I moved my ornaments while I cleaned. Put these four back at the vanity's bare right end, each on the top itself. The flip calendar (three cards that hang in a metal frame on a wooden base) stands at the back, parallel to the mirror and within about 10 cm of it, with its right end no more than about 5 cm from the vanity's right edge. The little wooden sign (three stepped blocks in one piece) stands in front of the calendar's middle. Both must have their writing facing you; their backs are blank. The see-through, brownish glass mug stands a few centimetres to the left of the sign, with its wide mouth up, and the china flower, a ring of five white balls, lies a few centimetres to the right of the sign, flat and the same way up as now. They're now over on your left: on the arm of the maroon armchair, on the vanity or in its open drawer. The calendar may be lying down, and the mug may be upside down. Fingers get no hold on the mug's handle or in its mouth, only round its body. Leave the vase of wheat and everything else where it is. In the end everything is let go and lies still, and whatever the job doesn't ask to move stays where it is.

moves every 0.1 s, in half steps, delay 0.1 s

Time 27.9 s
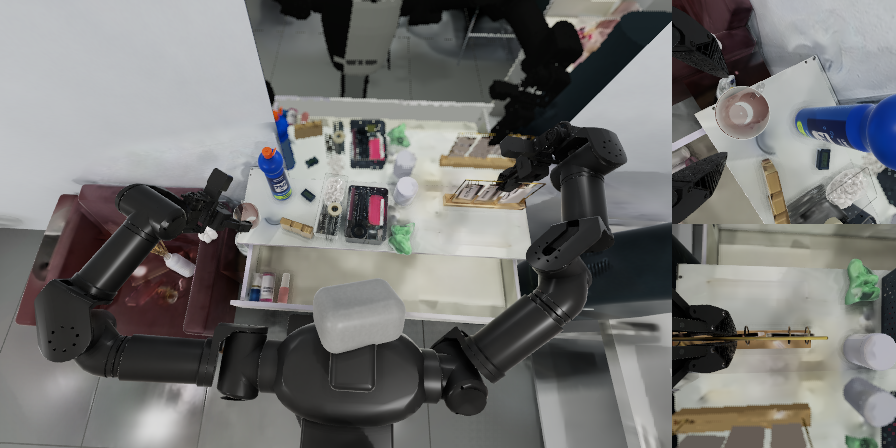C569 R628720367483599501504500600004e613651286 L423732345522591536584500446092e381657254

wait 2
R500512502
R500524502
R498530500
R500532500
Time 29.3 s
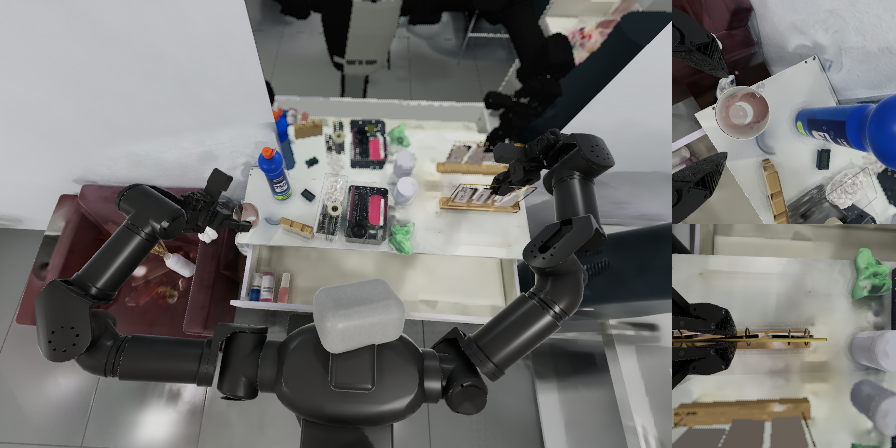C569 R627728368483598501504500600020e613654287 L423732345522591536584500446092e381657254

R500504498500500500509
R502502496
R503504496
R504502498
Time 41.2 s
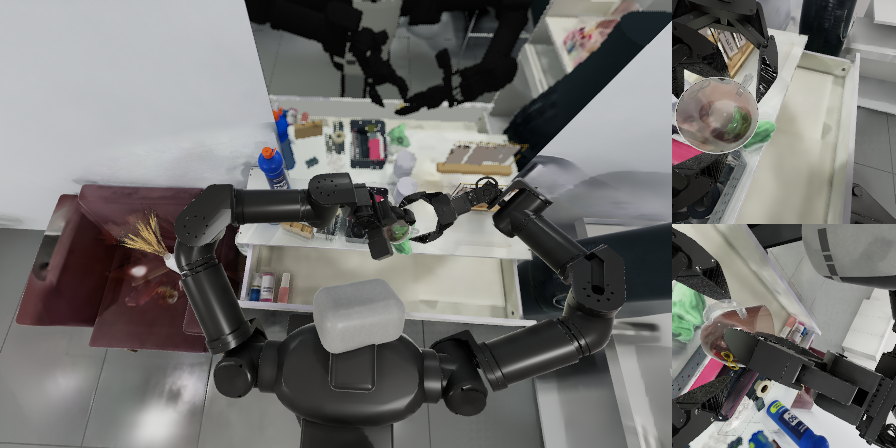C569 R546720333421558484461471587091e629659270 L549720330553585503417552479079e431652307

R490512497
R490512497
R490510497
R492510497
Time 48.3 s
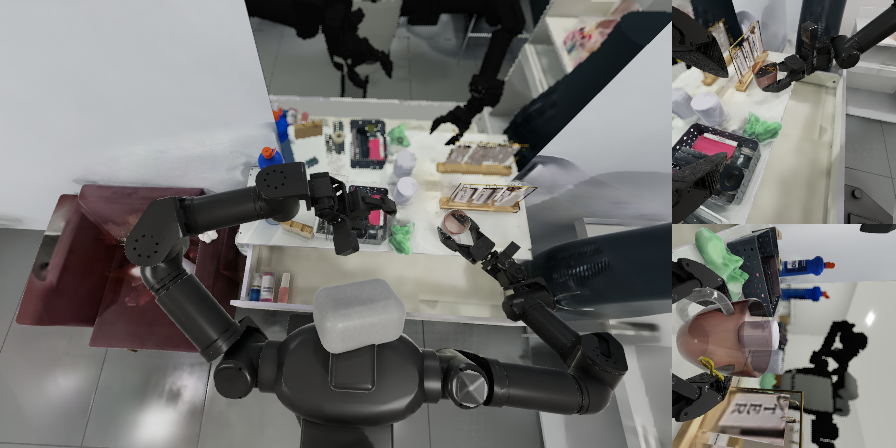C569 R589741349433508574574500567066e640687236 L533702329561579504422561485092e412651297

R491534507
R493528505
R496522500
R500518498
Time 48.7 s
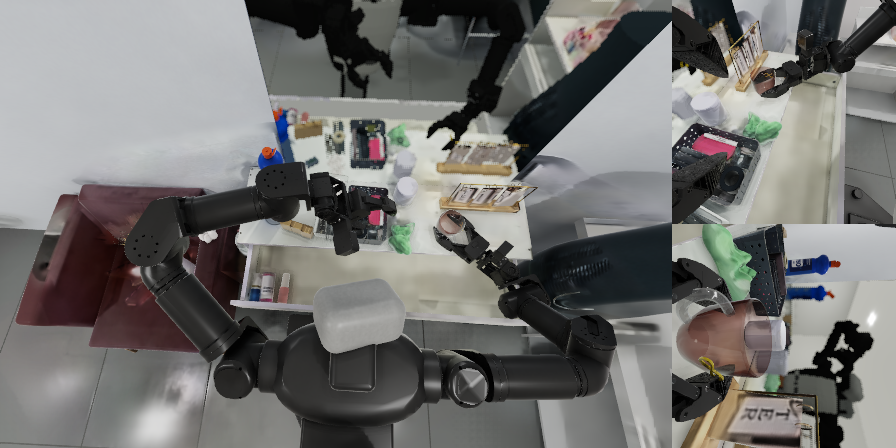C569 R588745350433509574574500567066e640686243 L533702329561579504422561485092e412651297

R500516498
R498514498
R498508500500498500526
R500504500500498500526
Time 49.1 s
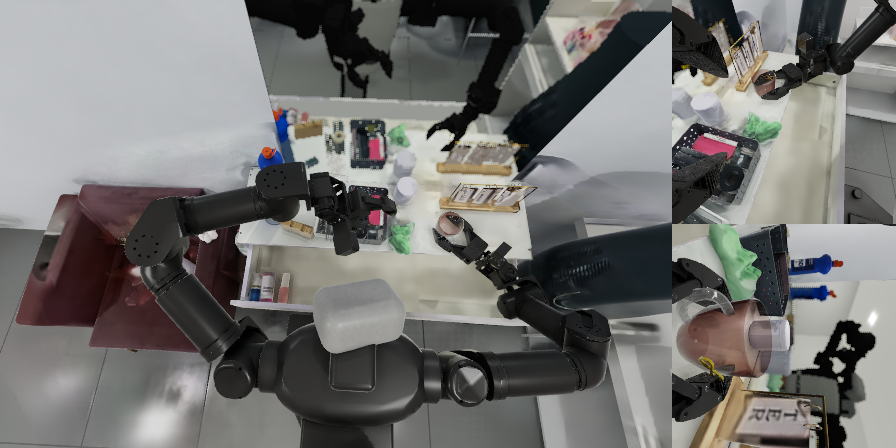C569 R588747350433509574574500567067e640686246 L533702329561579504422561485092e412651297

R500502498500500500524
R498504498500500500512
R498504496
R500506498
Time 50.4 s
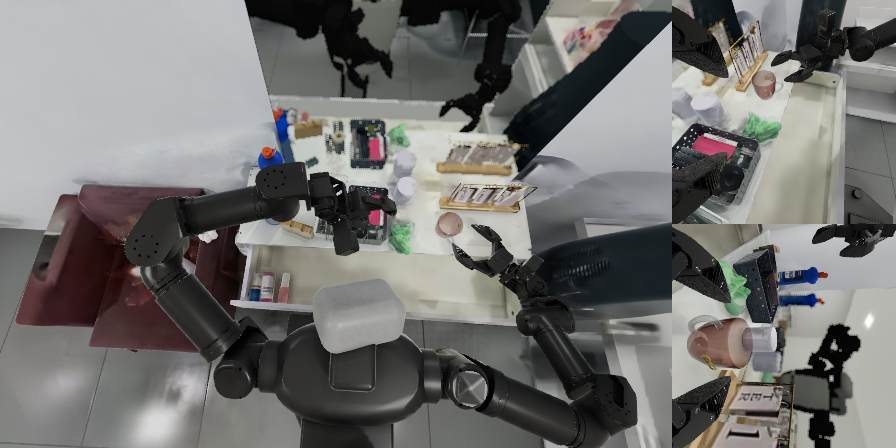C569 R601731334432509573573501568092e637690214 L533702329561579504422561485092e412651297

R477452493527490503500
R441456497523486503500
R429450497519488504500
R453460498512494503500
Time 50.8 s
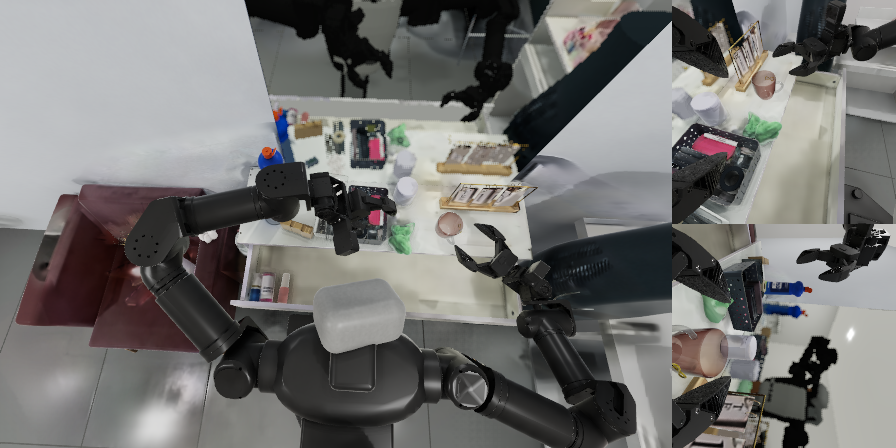C569 R592720333427496568568491573092e637691212 L533702329561579504422561485092e412651297

R484488500
hold
hold
hold
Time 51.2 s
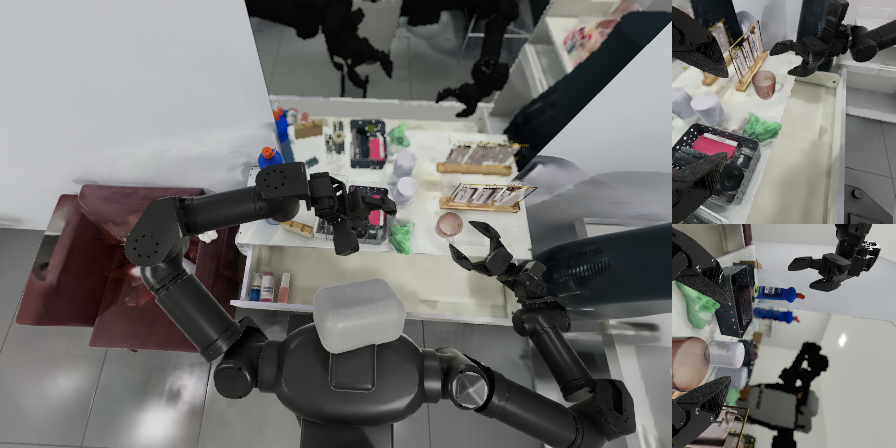C569 R590719332426495567568490573092e637691212 L533702329561579504422561485092e411652297

L493500509502498500500e494504499
L472500532506496497500e477516491
L439502560511492495500e453534481
L400510589515488494500e434552468
L361528603518484498500e422564453
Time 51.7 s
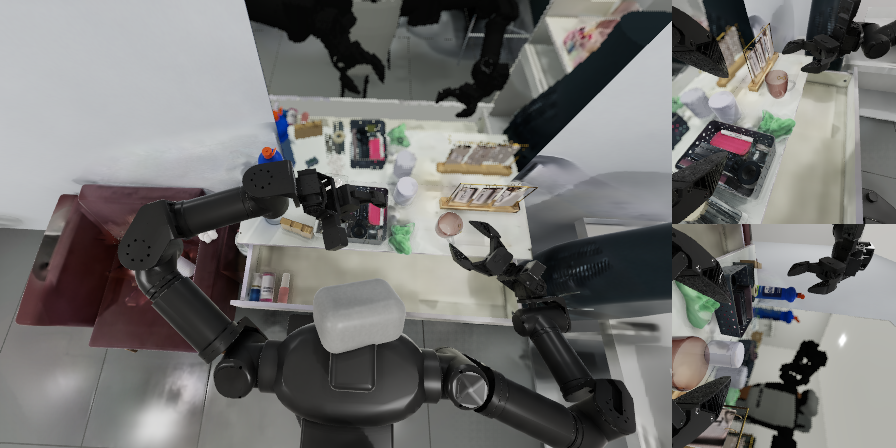C569 R590719333426495567568490573092e637691212 L518703343563576516425565488092e401660291

L322552606519478504500e416570436
L284576595518474512500e413572416
L253600574515472520500e419570401
L231620543509470527500e430562390
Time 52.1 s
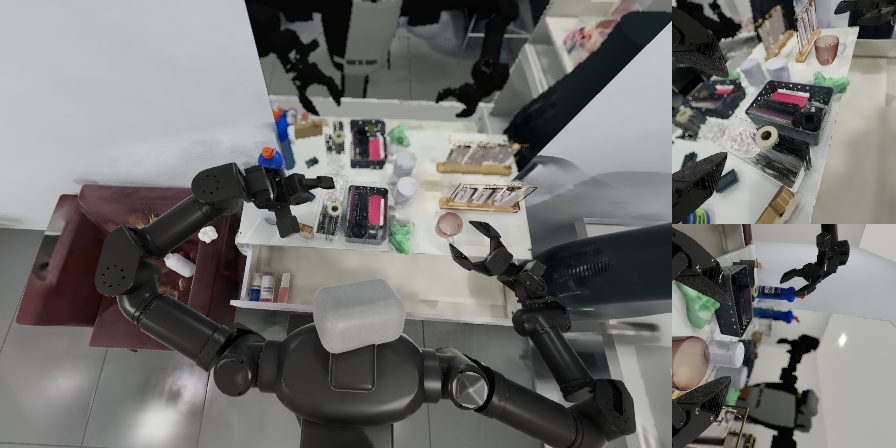C569 R590719333426495568568490573092e637691212 L479717360552578534421559485092e387671277

L223630506502470534500e443550382
L228628471496472537500e457538382
L251614442492474535500e471526391
L288594427490478531500e480516404
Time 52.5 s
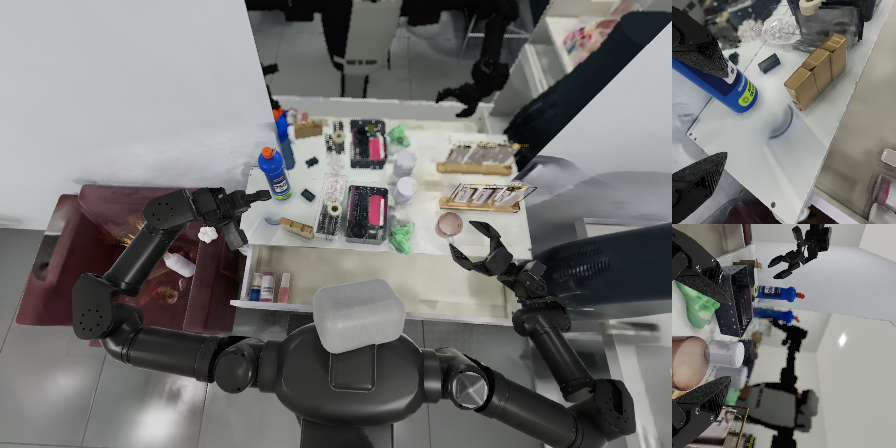C569 R590719333426495568568490573092e637691212 L424743356523588541412537470092e378680257

L340568431489484526500e489508427
L406540453492490515500e495504456
L461516481497494504500e498502482
L491504495
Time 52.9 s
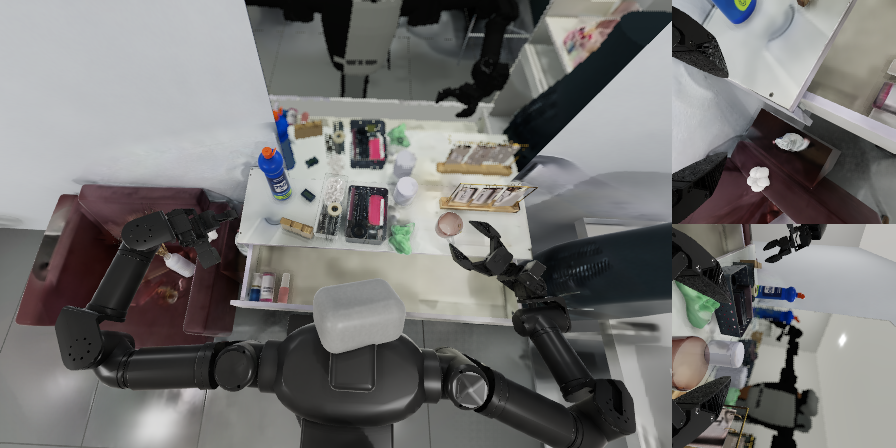C569 R590719333426495568568490573092e637691212 L402752346509592538411525461092e376681245

hold
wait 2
L487516510500496502500e501500506
L455564532498488504500e503502526
L415630547497478510500e506508552
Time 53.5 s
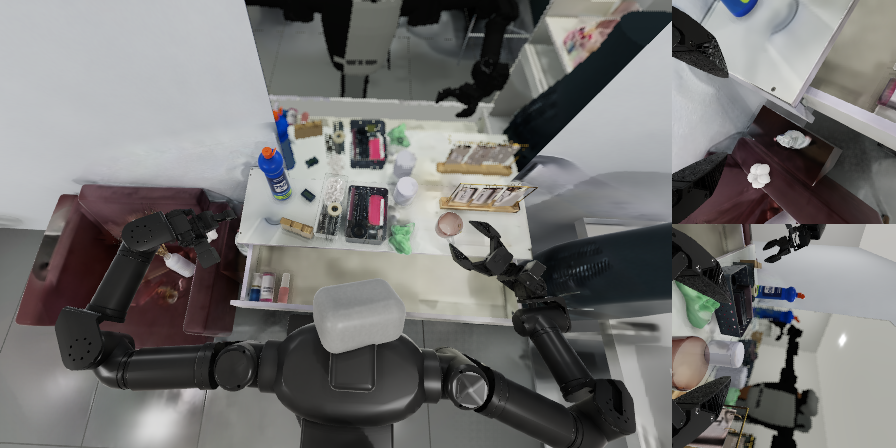C569 R590719333426495568568490573092e637691212 L398756350506592539412524458092e376682248

L377684545498476520500e512522567
L358710527499484528500e517538574
L357710503500496534500e523554570
L381686482500508532500e525562555
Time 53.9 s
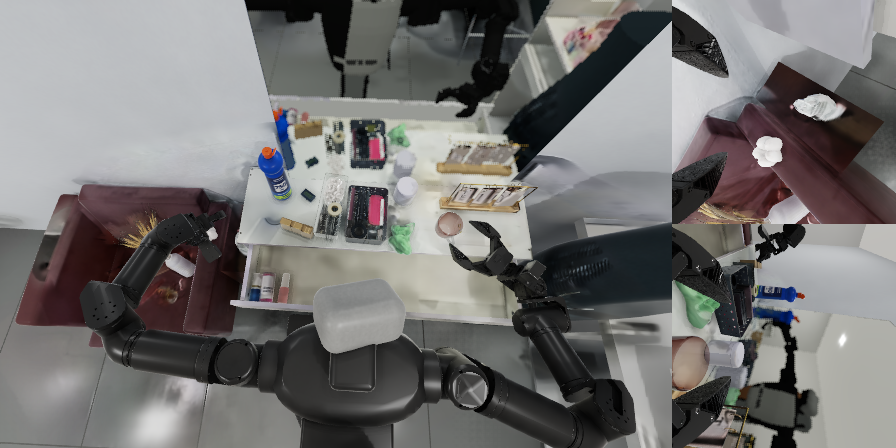C569 R590719333426495568568490573092e637691212 L370794359484589543415509449092e379688260

L418642476501514526500e523558540
L455590477500512516500e515538522
L484542484497506506500e507518509
L495510495
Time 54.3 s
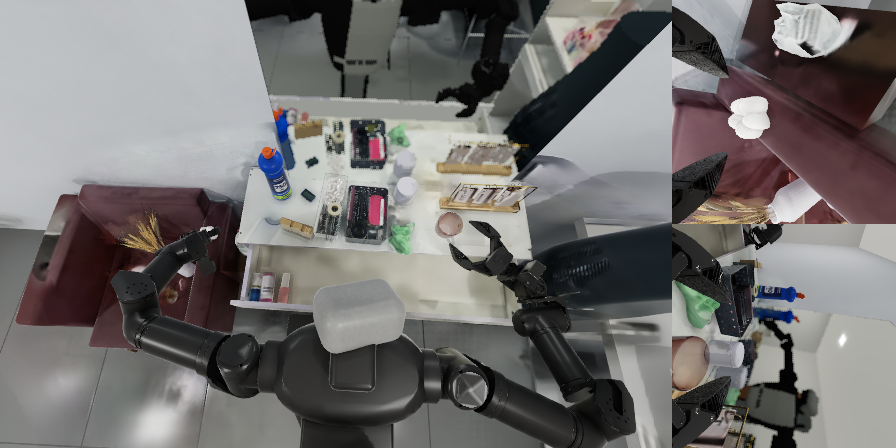C569 R590719333426495568568490573092e637691212 L359814356477587544410499456092e382696266

hold
hold
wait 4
L499510506
L495522511500496500500
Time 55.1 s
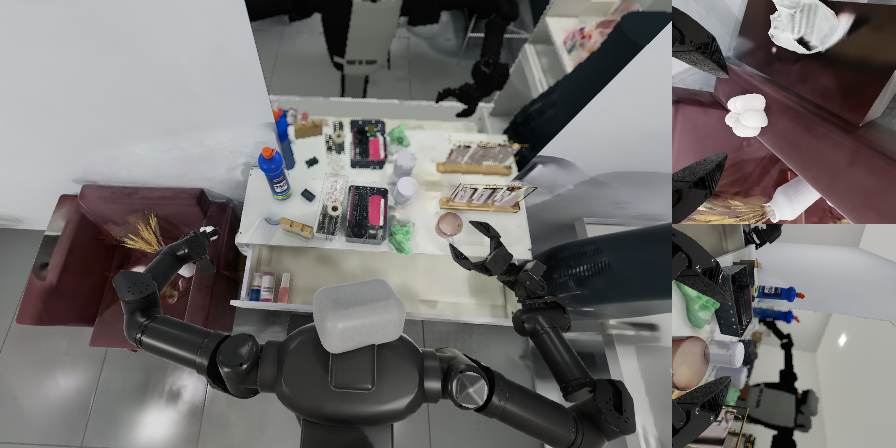C569 R590719333426495568568490573092e637691212 L359815356476587544411498455092e383698268

L495526513
L494526513500496500500
L491526511500494500500
L493528511
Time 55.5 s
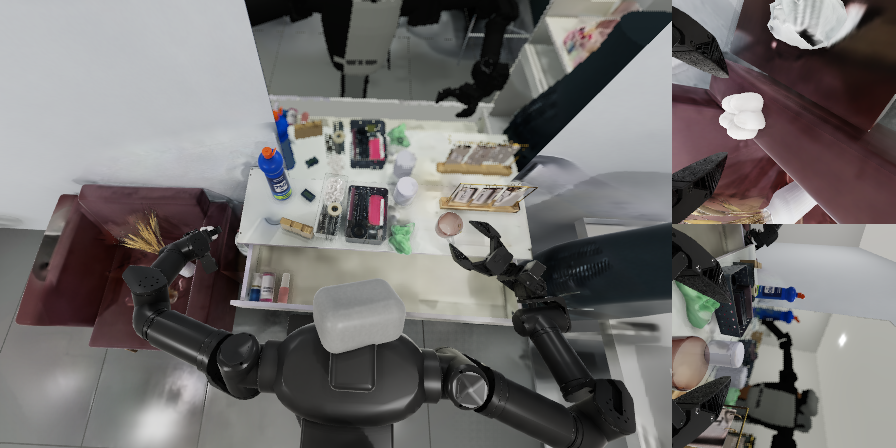C569 R590719333426495568568490573092e637691212 L358819359475587543412499452092e386701272

L491528511
L491526511
L491526509
L493528509
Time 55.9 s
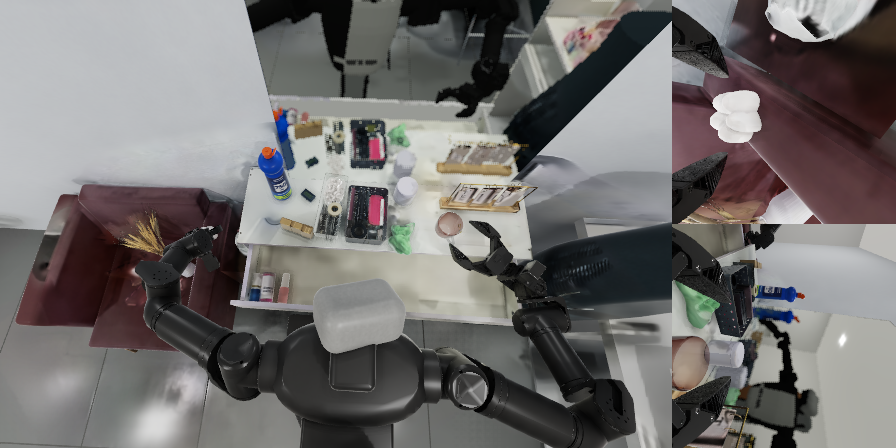C569 R590719333426495568568490573092e637691212 L356825362475586544412499452092e390706276

L495518505500500500460
L498508500500500500460
L498502498500500500460
L500502498500500500460
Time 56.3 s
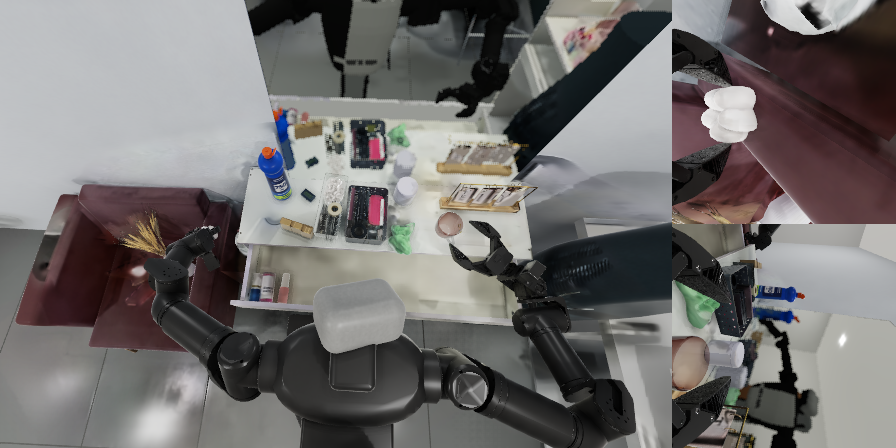C569 R590719333426495568568490573092e637691212 L356826362475586544412499452072e392708278

L500500498500500500460
L500500498500500500460
L500470498
L500440500
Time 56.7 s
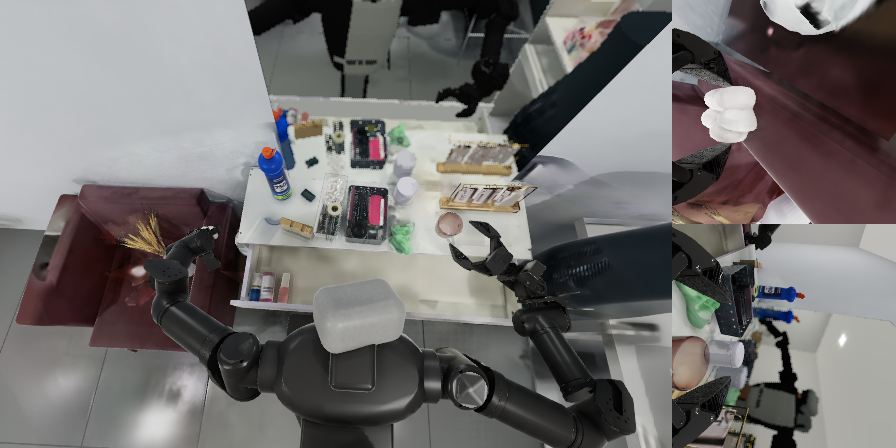C569 R590719333426495568568490573092e637691212 L356825361475587543412498452072e391706277

L499424508500510502490
L505426511498522504490
L513434505497528506490
L518440502497532506490
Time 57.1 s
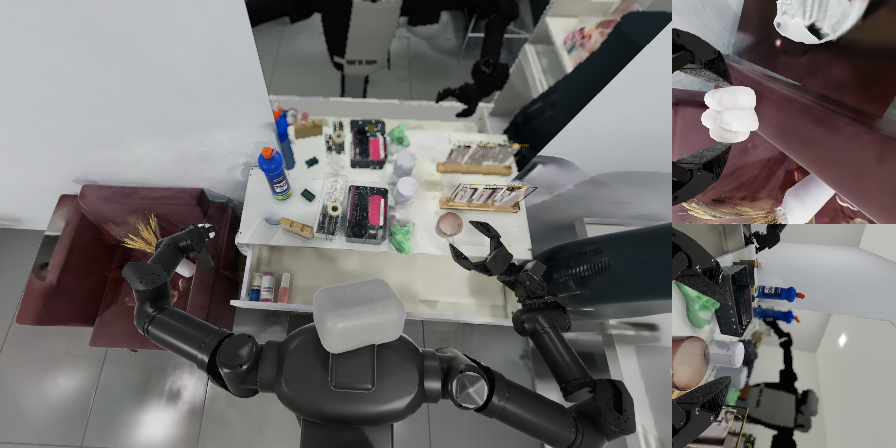C569 R590719333426495568568490573092e637691212 L357811361479587543406493468072e384696270

L530436496495536507490
L535428494495536509490
L550416494497534506490
L558408493497534506490
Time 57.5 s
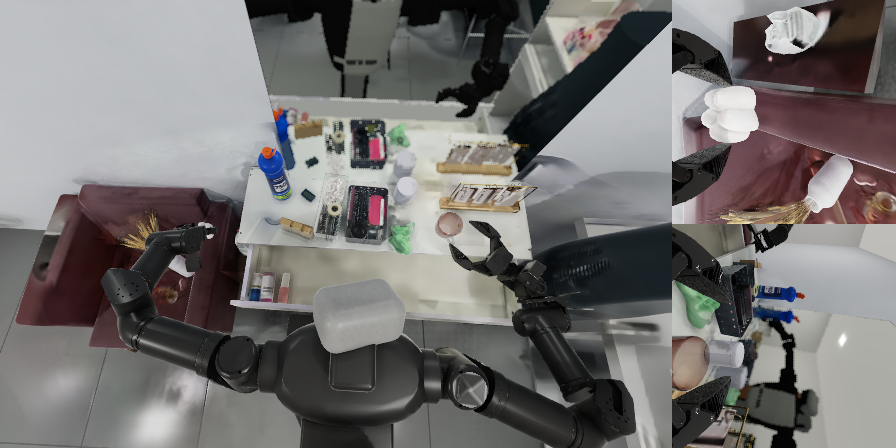C569 R590719333426495568568490573092e637691212 L364800357484589543401486491072e381690264

L564398494499534506490
L568396492499534506490
L569396492499530506490
L569398492498528504490
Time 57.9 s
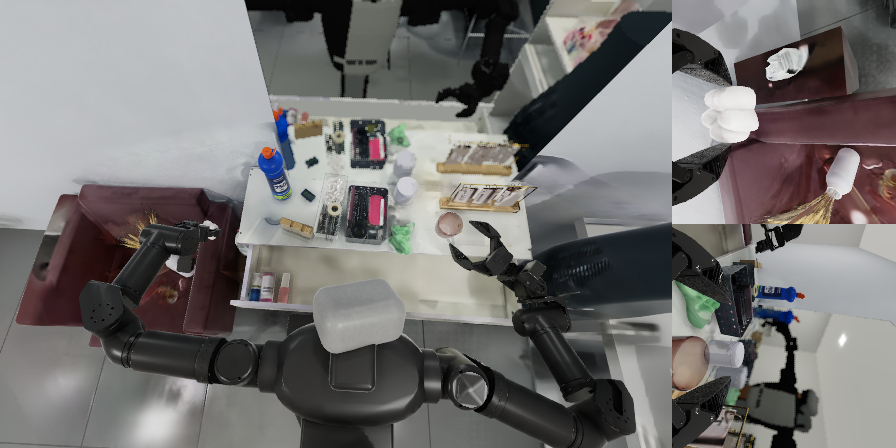C569 R590719333426495568568490573092e637691212 L377782352489591541403482515072e377684256

L567398490501528506490
L567398490501526506490
L569398488500524504490
L569398490500524504490
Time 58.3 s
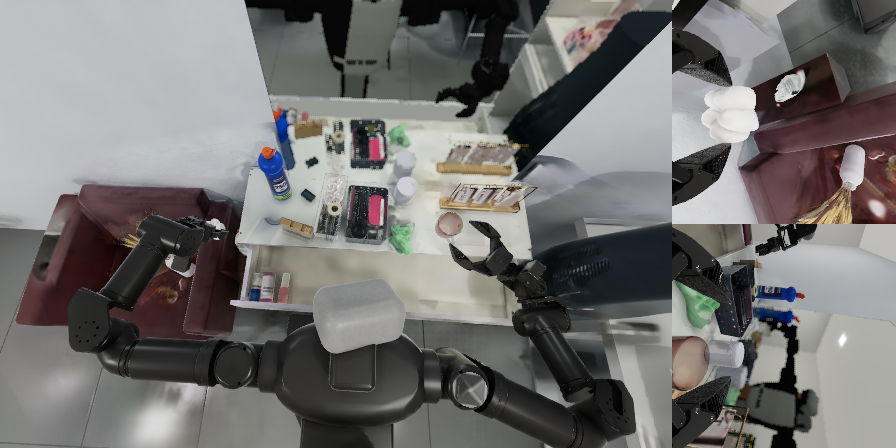C569 R590719333426495568568490573092e637691212 L393762347494592539409479536072e377680253

L567400488501522506490
L571400489501522506490
L540434501504514503490
L511470511506504501490
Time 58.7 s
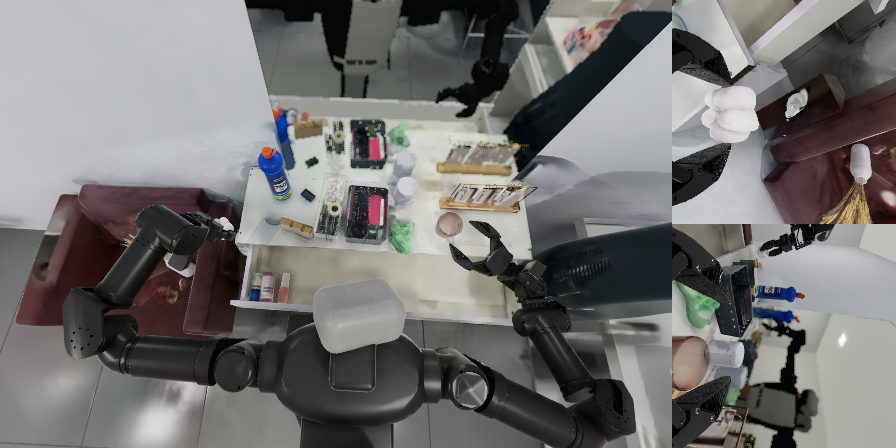C569 R590719333426495568568490573092e637691212 L403748344496592539415477547072e377679254

L498492504
L498492504
L497492506
L497492506
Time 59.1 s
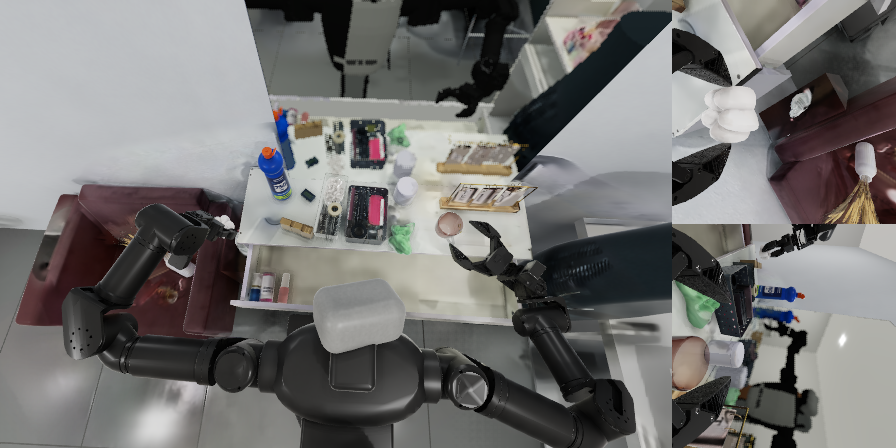C569 R590719333426495568568490573092e637691212 L403748344496592539415477546072e377678254

L498496504
hold
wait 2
L544498497498512496490e503498512
L654500477491544489490e511494543
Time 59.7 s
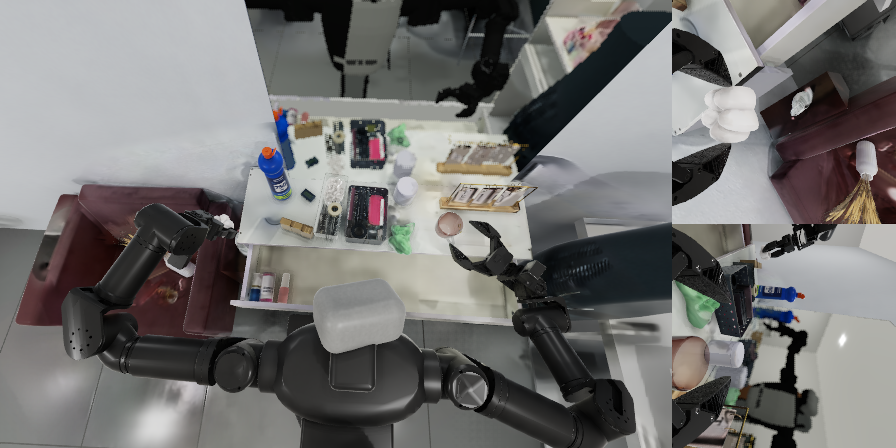C569 R590719333426495568568490573092e637691212 L406747344498592539415477548072e378678258

L769506425482580482490e524490582
L810510351472602483490e537488604
L680510387481564492490e526492567
L634508363479562496490e530494563
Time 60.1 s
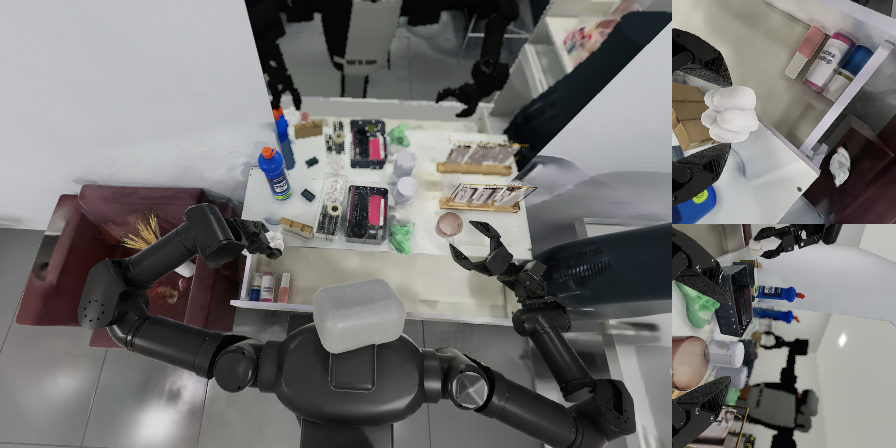C569 R590719333426495568568490573092e637691212 L455748324525595518452496588072e383676271

L630508323473570497490e539494570
L596510341478560499490e535496558
L530506436492526501490e515498524
L506502485498506500490
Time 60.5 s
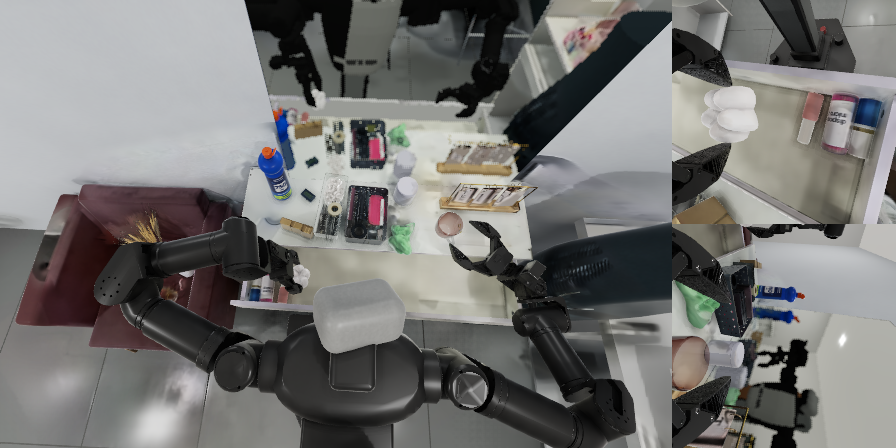C569 R590719333426495568568490573092e637691212 L473749298529596496486508599072e388675281

hold
L500502496
L500502496
L500502496
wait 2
L512504503e507500509
L546512511499504494490e522502532
L589524521501508488490e541504555
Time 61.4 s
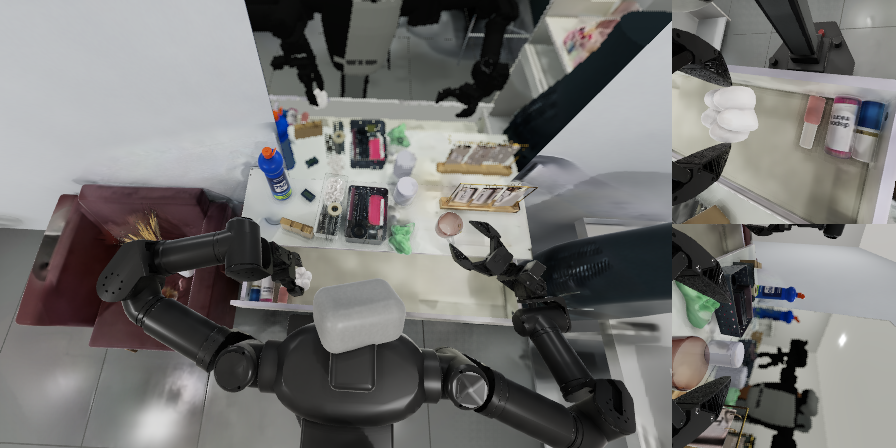C569 R590719333426495568568490573092e637691212 L478750299531595496487508599072e392675285

L623540519500510484490e564508575
L645556517500510484490e585512586
L654570505500508486490e603516588
L653582498503508488490e617518583
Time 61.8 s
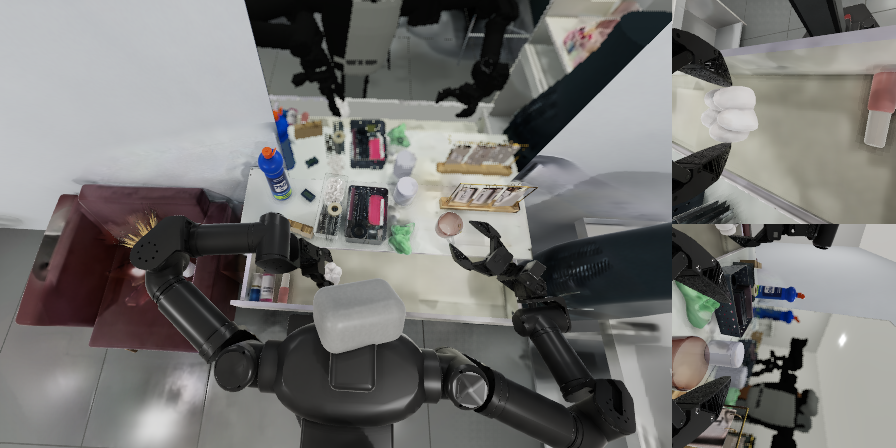C569 R590719333426495568568490573092e637691212 L507759304543590496494507600072e406677299

L639590487505508489490e619520570
L619588482507508493490e615520554
L594580477507508495490e604518540
L570562479506506497490e582514524
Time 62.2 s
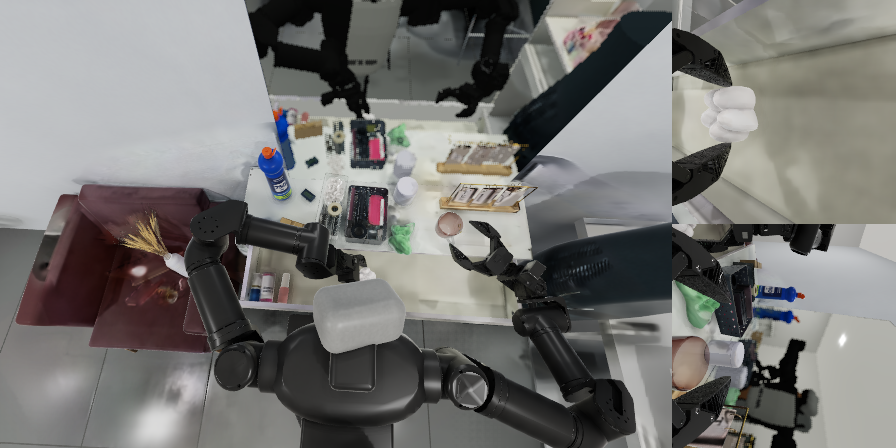C569 R590719333426495568568490573092e637691212 L534775302550587499499501600072e427680311

L537540487e552510514
L516518496e521506506
L504506500
hold
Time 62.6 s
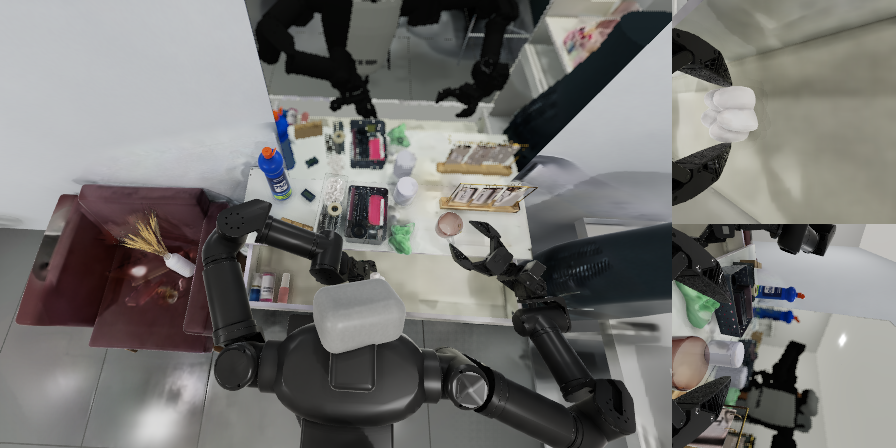C569 R590719333426495568568490573092e637691212 L539780301550587499500501600072e435682313

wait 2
L500514500
L500524502
L498532500500498500490
L500532498
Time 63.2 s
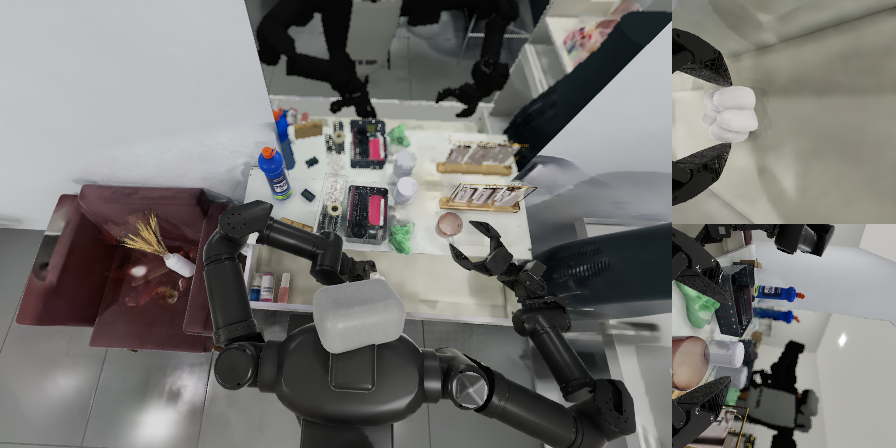C569 R590719333426495568568490573092e637691212 L539784301550587500500500600072e436684313

L498524498
L500516500
L500514500
L500514498
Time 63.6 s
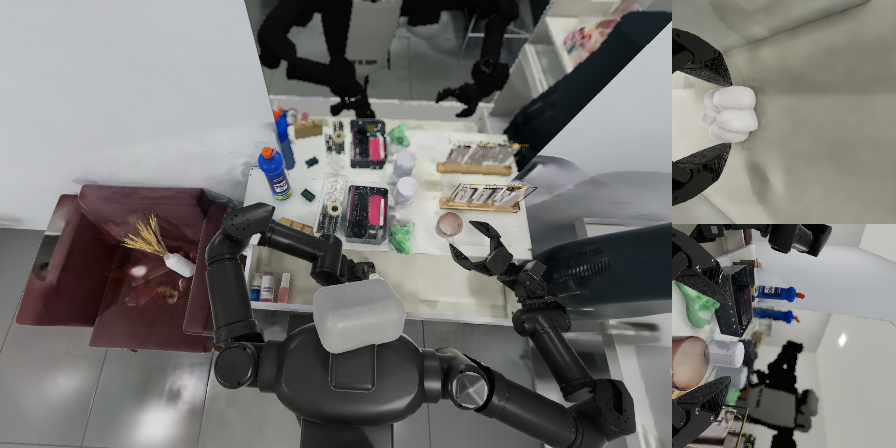C569 R590719333426495568568490573092e637691212 L539787302550587501500500600072e436687313

L500510498
L502506498500500500521
L500502498500500500522
L500502500500500500519
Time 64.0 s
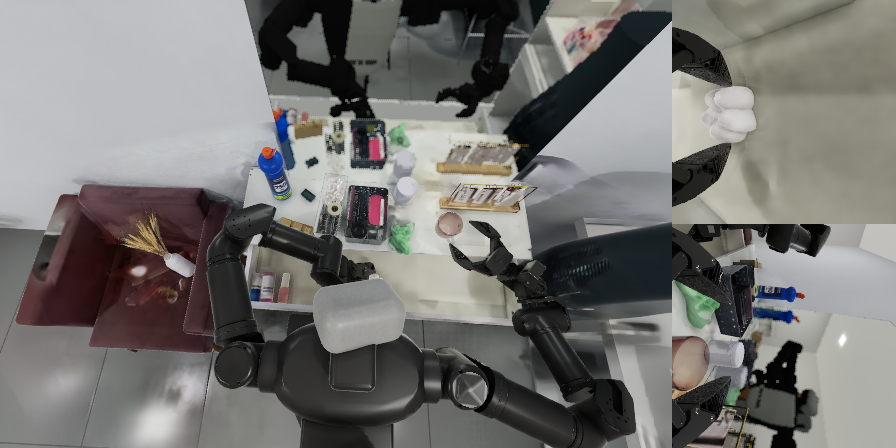C569 R590719333426495568568490573092e637691212 L539788301550587500500500600083e437688313

L500500500500500500510
hold
hold
hold
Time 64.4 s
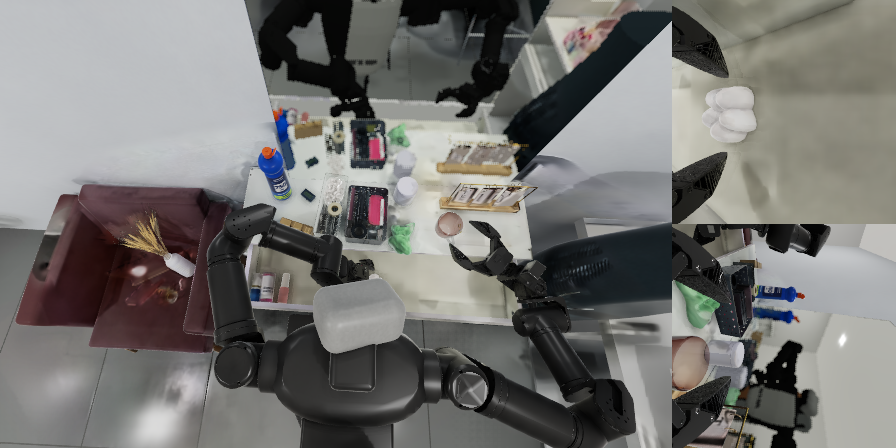C569 R590719333426495568568490573092e637691212 L539788301550587500500500600092e435686313

hold
L484466500
L470432500
L473404509504510500500
L477398509504520502500
L474396515506528503500
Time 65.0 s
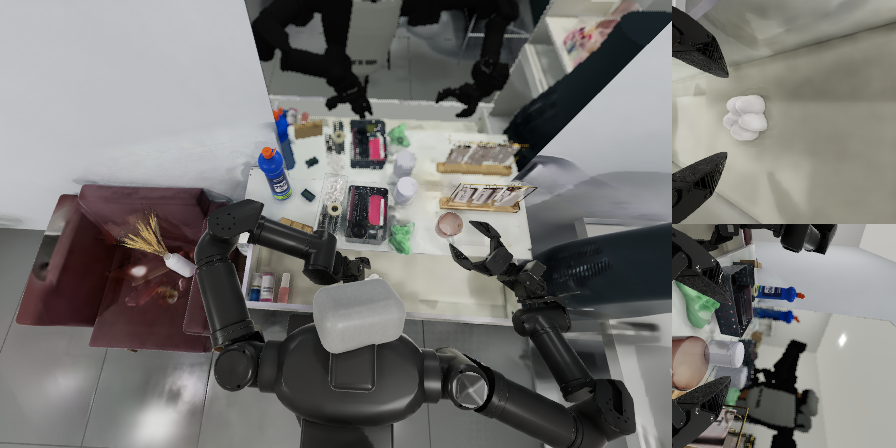C569 R590719333426495568568490573092e637691212 L532773300548587496507501600092e430676311

L468398518509536505500
L453398526509536507500
L441398531509534507500
L432404534509530505500
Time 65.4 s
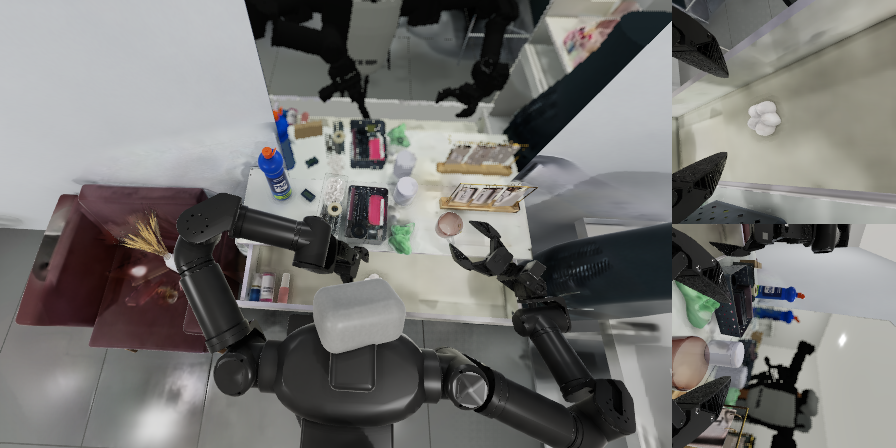C569 R590719333426495568568490573092e637691212 L523753303542590486533499594092e422660306

L425410533507528505500
L421414532504526503500
L419420532504524503500
L452454520504512502500
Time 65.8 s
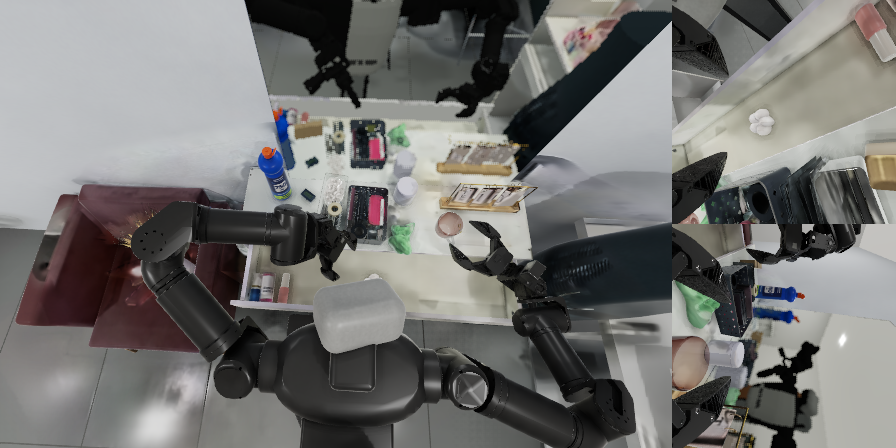C569 R590719333426495568568490573092e637691212 L506736308535592480553498585092e411652297

L487484512
hold
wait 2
L483498526502496502500e493496493
L436496586503486506500e477496477
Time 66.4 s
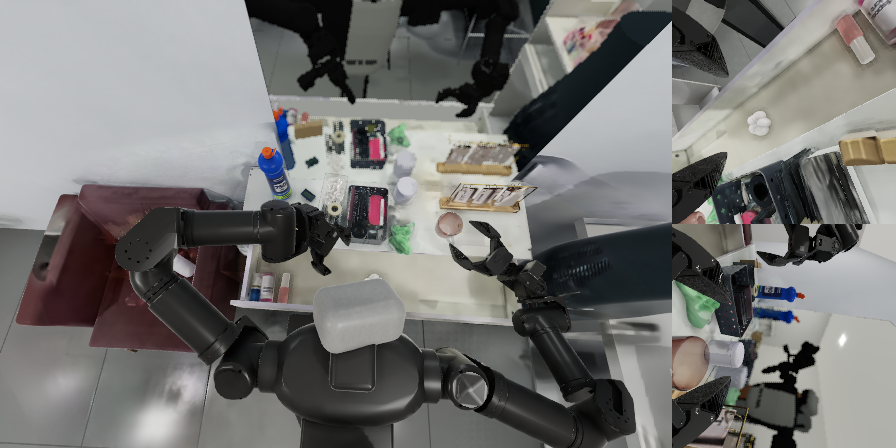C569 R590719333426495568568490573092e637691212 L504734311535592482553497585092e405651292

L369494645505474511500e457498459
L310498662506468517500e445502446
L296504628502470518500e449504448
L348506575500478514500e465506464
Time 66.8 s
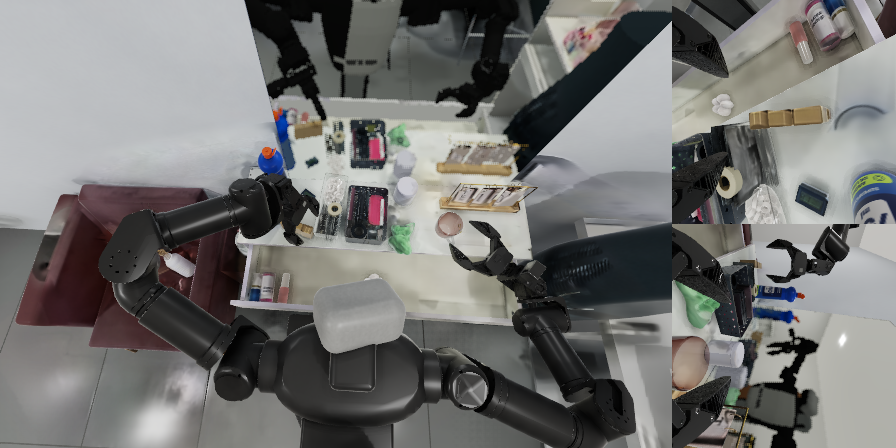C569 R590719333426495568568490573092e637691212 L471734339527596490538499593092e399651286

L431504529501490506500e486502484
L487500506
hold
hold
